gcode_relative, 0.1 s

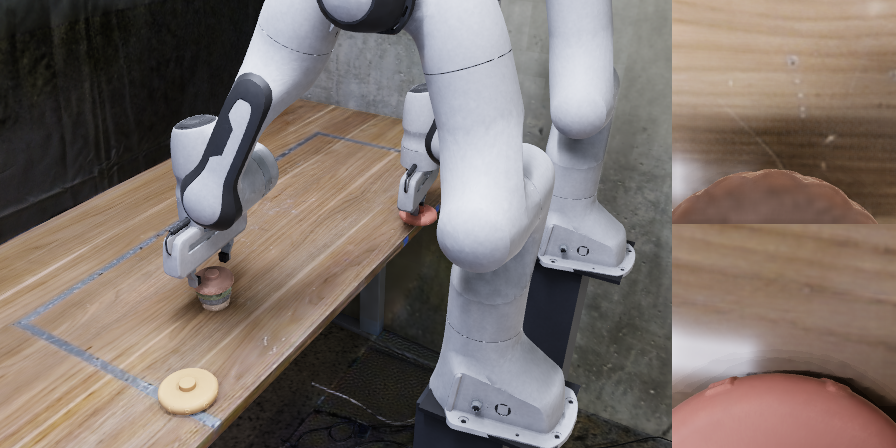R 312 -212 26, 0 0 -100, 12 -99 0, 21. L 503 279 80, 2 0 -100, 5 -100 0, 76. Camera -216 1042 757, 44 -75 -50, -86 -51 0

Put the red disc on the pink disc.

T1 G91 G1 X0.2 Y0.1 Z1.7 A0.0 B0.0 C0.0 S14.6
T2 G91 G1 X-4.5 Y9.8 Z9.3 A-0.1 B0.1 C1.6 S78.0
